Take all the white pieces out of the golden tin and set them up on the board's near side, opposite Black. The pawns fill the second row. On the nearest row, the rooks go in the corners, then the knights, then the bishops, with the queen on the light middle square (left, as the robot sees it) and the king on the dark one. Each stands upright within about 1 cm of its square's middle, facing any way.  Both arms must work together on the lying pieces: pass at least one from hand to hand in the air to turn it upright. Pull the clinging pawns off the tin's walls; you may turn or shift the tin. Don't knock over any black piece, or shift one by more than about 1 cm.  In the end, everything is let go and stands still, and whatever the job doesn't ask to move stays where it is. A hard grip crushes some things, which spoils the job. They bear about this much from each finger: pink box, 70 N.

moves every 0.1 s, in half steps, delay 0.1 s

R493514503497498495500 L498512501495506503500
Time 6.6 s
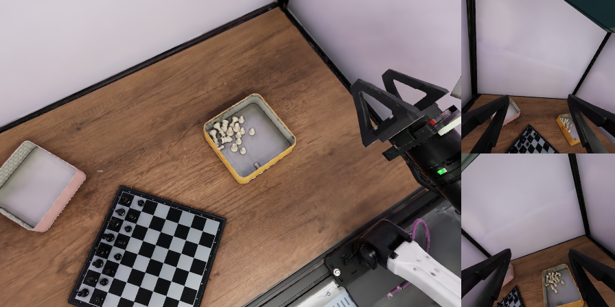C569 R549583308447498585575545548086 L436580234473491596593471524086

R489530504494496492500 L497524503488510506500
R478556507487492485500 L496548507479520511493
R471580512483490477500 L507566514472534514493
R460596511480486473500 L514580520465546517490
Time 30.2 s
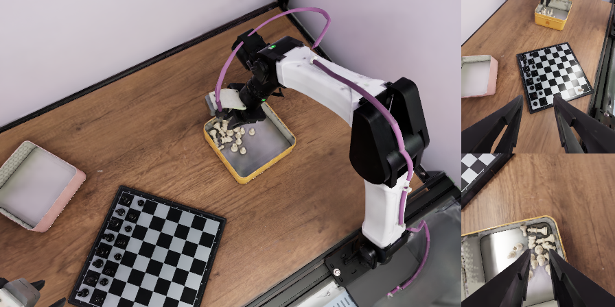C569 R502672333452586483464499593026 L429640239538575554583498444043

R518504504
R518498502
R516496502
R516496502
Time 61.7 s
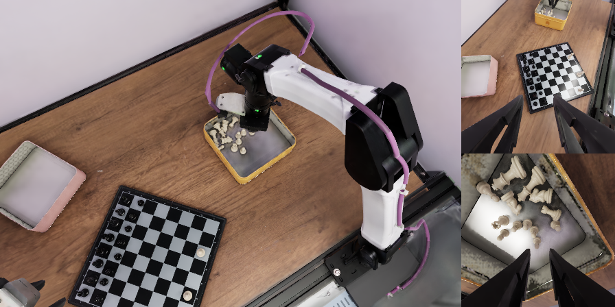C569 R518680336500600502515498599028 L429640239538575554583498444043

R507532489
R507532487
R507530487
R508526485
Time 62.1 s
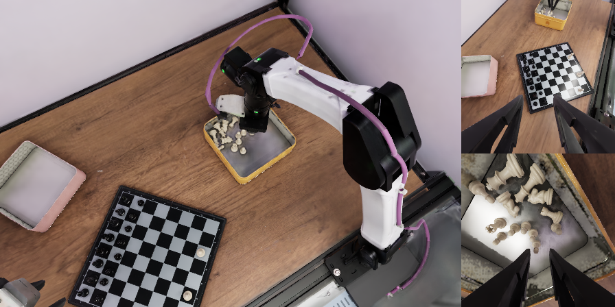C569 R518682336500600503515497599028 L429640239538575554583498444043

R507520487
R507516487
R508516485495500497500
R508516485495500497500
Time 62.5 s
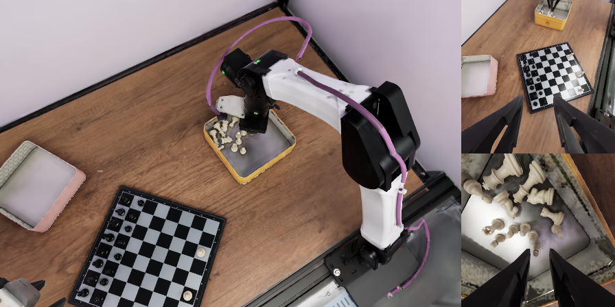C569 R518683336500600503515497599028 L429640239538575554583498444043

R507514487
R504510491
R501504494
hold
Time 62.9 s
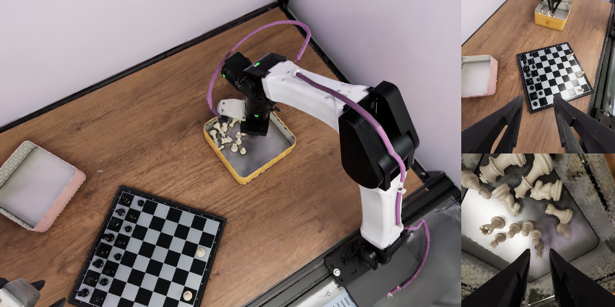C569 R519685334501600501515499599028 L429640239538575554583498444043

hold
hold
hold
R500498502502500500477
R500498500500500500477
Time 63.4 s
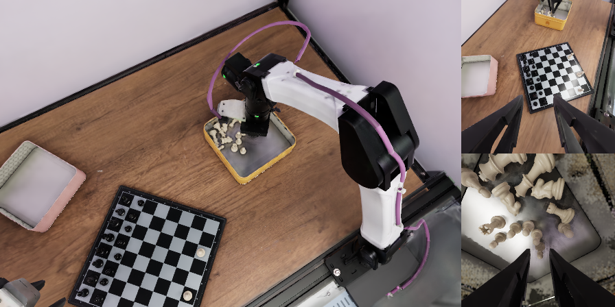C569 R519685334501600500515499599023 L429640239538575554583498444043

R500498500500500500487
hold
hold
hold
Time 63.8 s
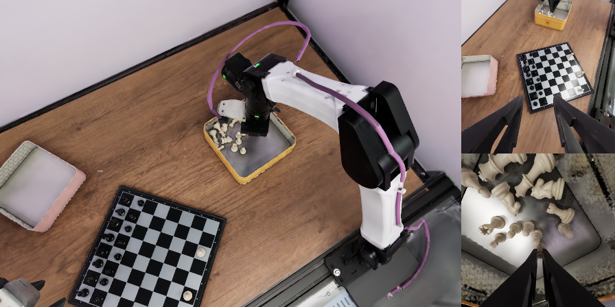C569 R519685334501600500515499599007 L429640239538575554583498444043

R500478500
R502458500
R500424502
R497392503
R486382474
R477386439
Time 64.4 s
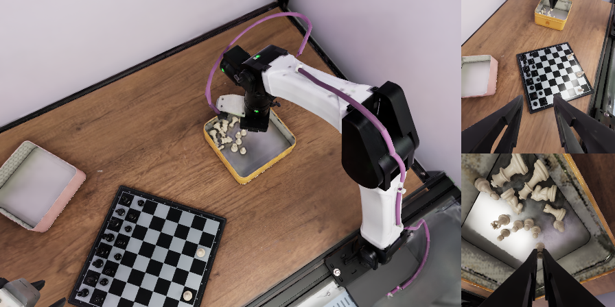C569 R518679335501600500515500599007 L429640239538575554583498444043

R472414409
R462438399
R464460407
R474478410500508500500
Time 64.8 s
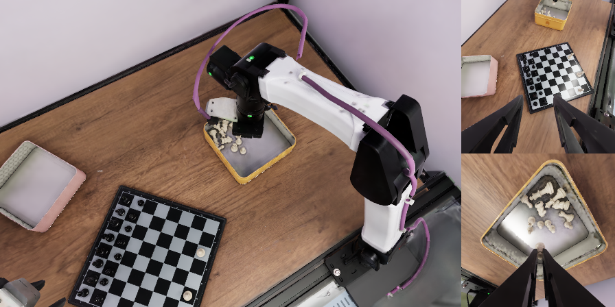C569 R513668324500600501512499599007 L429640239538575554583498444043

R473484414500510500500
R470482417502510500500
R464478418503508503500
R464478418505510505500
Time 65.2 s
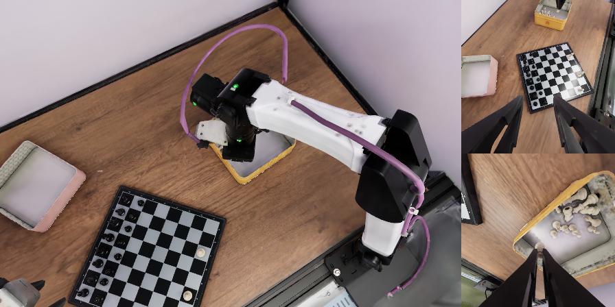C569 R508669310503600499512500599007 L429640239538575554583498444043

R467478422505510505500
R465478422505510505500
R461478421505510505500
R462480423505510505500
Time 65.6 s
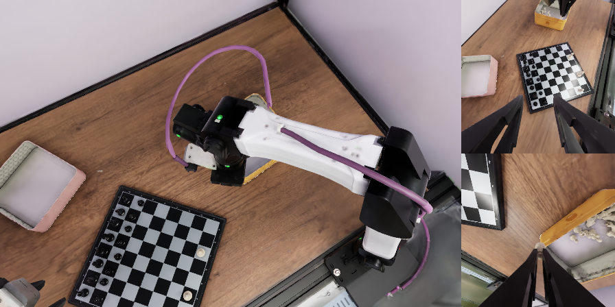C569 R503669297504600499513500599007 L429640239538575554583498444043

R463480421505510505500
R463480421505510505500
R464480426503510507500
R461480423503510507500
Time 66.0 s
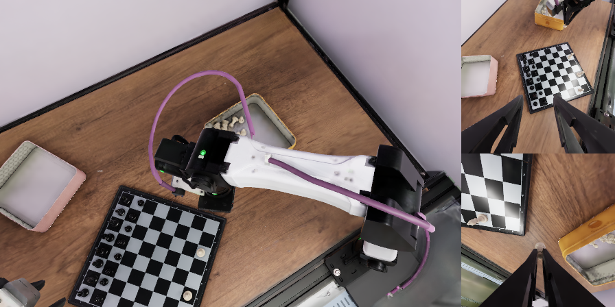C569 R497669284504600500513500599007 L429640239538575554583498444043

R456480424503510507500
R452480425504510507500
R450484423503508505500
R457494420502508500500
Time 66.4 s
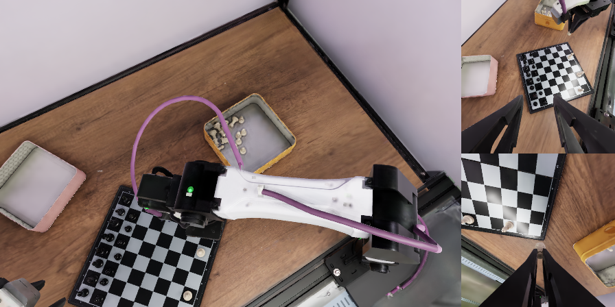C569 R491666272500600501514499599007 L429640239538575554583498444043

R462496425500510498500
R464496424502510499500
R463494421502510500500
R465492422502508500500
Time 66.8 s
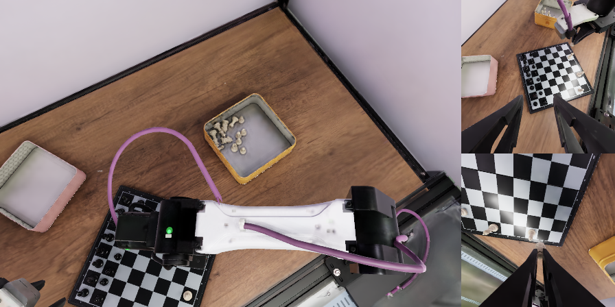C569 R484667259500600501514499599007 L429640239538575554583498444043

R465494420502508499500
R465494422502508499500
R466494424502508499500
R469496423503508497500
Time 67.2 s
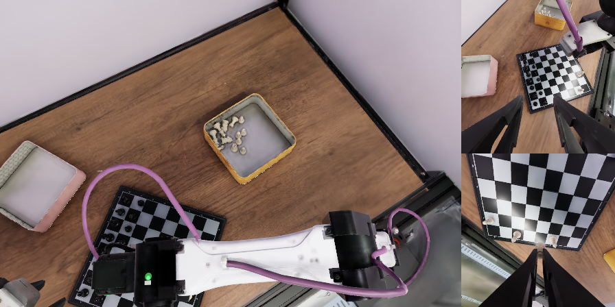C569 R478667246499600501514500599007 L429640239538575554583498444043

R471496421503508497500
R472498426503508497500
R482522438503508497500
R488538454503508495500
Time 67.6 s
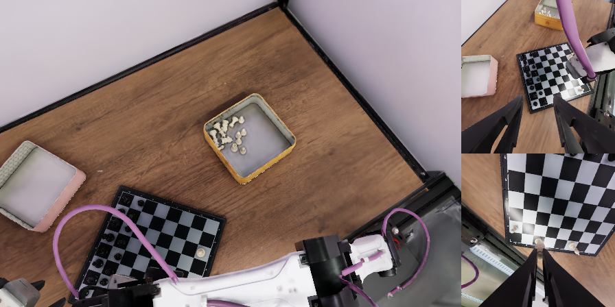C569 R471667234498600500515500599007 L429640239538575554583498444043

R493548468503508495500
R490538479502506499500
R487532487501506502500
R488524491501504506500
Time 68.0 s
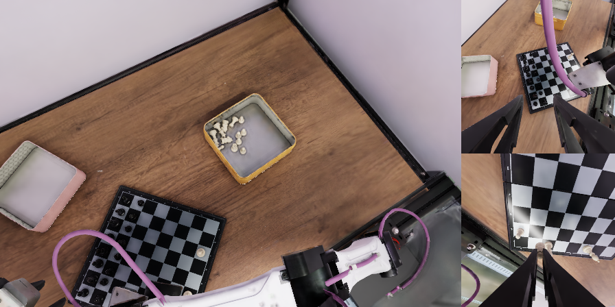C569 R471674229503600501517498599007 L429640239538575554583498444043

R491530494
R495530495
R491520494
R489510493501502506500
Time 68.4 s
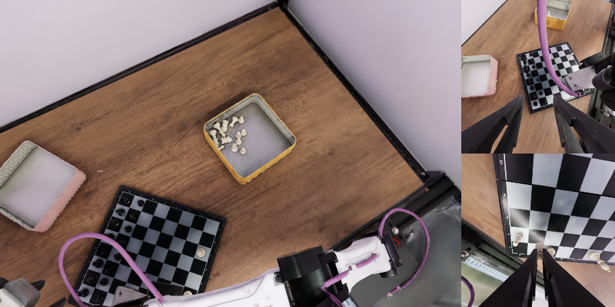C569 R471679229504600501518498598007 L429640239538575554583498444043

R491510494
R493510494
R495516495
R497512495
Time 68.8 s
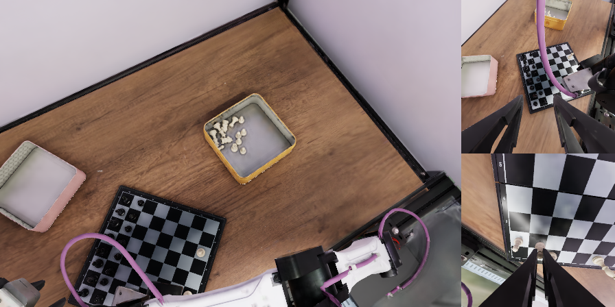C569 R471681229502600501518498598007 L429640239538575554583498444043

R495506495
R495502495
R495500495
R497500495
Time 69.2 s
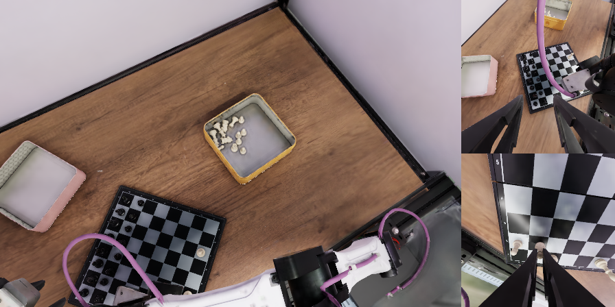C569 R470682229502600501518499598007 L429640239538575554583498444043

R497500495
R499500496
hold
hold
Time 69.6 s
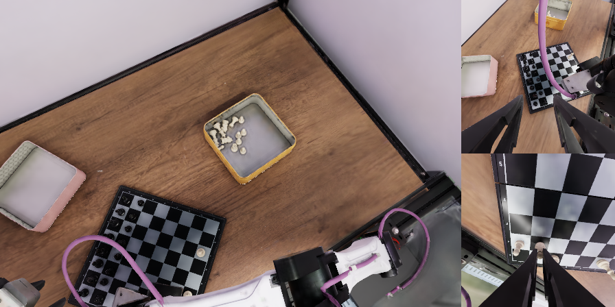C569 R470682228501600501518499598007 L429640239538575554583498444043

hold
R499498504
R499498504
R499498504
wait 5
R500498502500500500516
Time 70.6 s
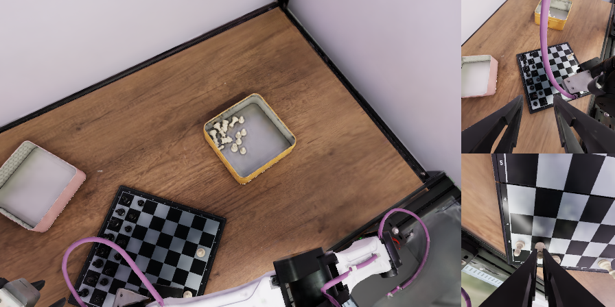C569 R470682228501600501519499598007 L429640239538575554583498444043

R500498502500500500516
R500498502500500500512
hold
hold
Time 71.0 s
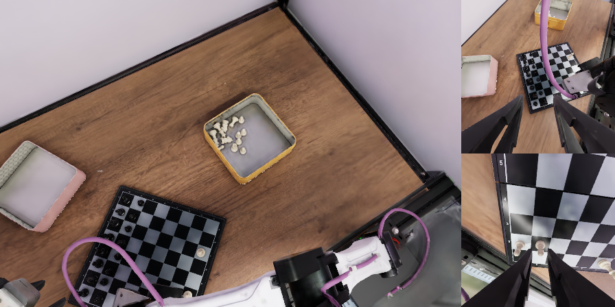C569 R470682228501600501519499598022 L429640239538575554583498444043

hold
R500478500
R500458500
R504428511
R511408525
R529426552500504498500
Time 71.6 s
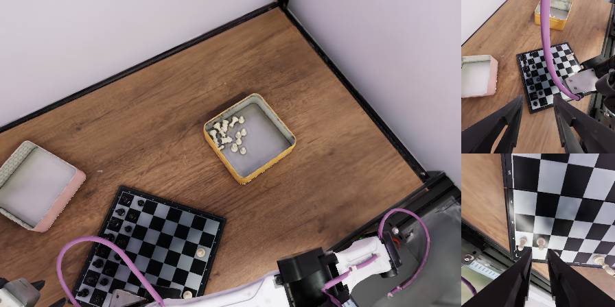C569 R469678228500600501519499598022 L429640239538575554583498444043

R540442575500506498500
R544454586500508502500
R543466588499506504500
R534478582499504506500
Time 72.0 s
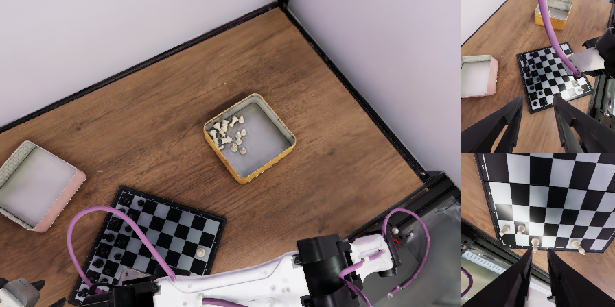C569 R476672238504600502524497597022 L429640239538575554583498444043

R524484573500502508500
R521488577500502508500
R523488579500502508500
R525486578500502508500
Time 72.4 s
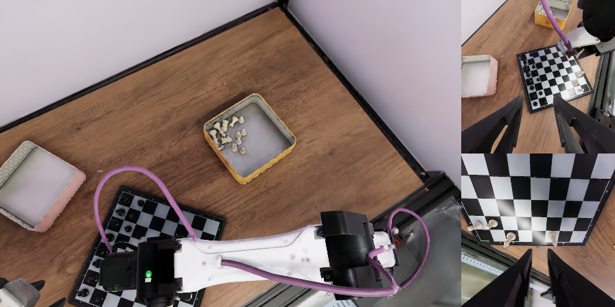C569 R482671251505600502528497596022 L429640239538575554583498444043

R526484580500502508500
R526484580500500510500
R525486576500500508500
R527488578500500508506
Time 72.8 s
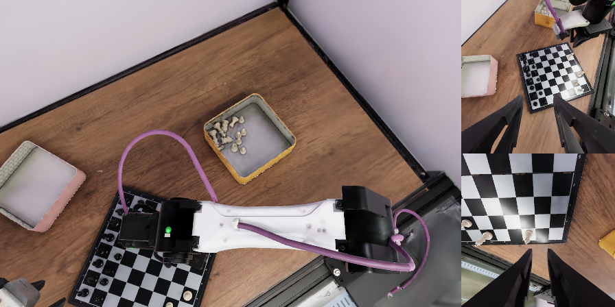C569 R488671264505600501533497594022 L429640239538575554583498444043

R526488580500500508506
R529490577501500506500
R531488579501500506500
R531488579501500506500
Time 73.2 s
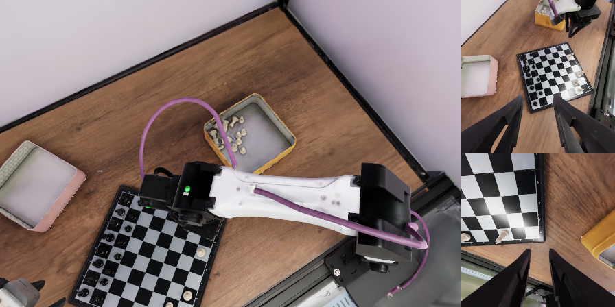C569 R493671276504600501537498593027 L429640239538575554583498444043

R530490575501500506500
R531490577501500506500
R533490580501500506500
R532490575501500504500
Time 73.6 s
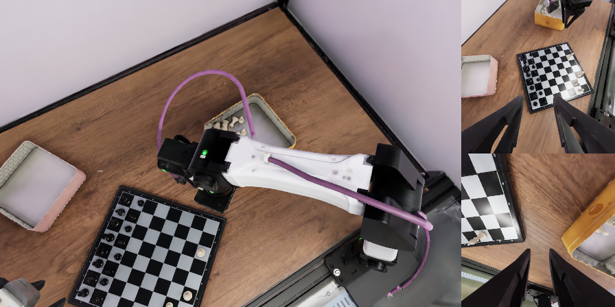C569 R499671289504600501541498591027 L429640239538575554583498444043

R533490578501500504500
R533490578501500504500
R532490575
R530492575501500504500
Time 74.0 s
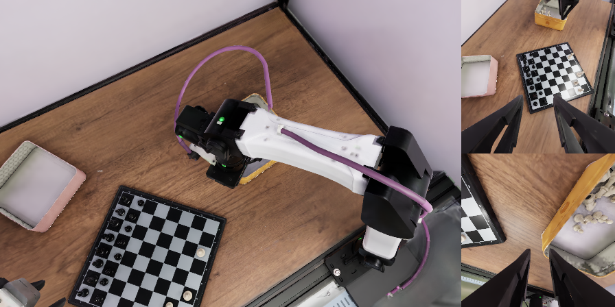C569 R505671301504600500545498589027 L429640239538575554583498444043

R525492569
R518492564501498504500
R512494556
R505500538
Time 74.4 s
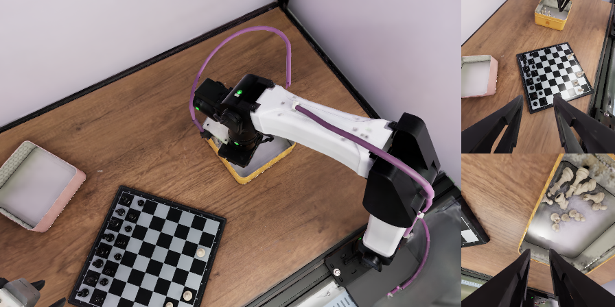C569 R510669312502600501548498588027 L429640239538575554583498444043

R502514527500496502500
R501520521
R501522521
R501526521
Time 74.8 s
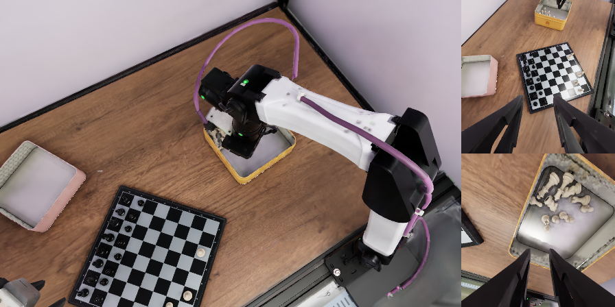C569 R511669316501600502548498588027 L429640239538575554583498444043

R502530519
R502532517496498499500
R505530515
R505528514
